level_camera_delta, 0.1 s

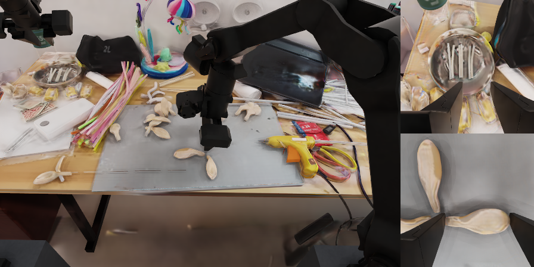R 25 436 443, -16 99 -1, -6 0 100, 68. L -416 310 669, -9 87 49, 98 0 18, 28. Camera 456, 2 69 72, 100 -2 0

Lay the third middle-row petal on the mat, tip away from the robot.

R500501500500500500505 L500500500500500500499
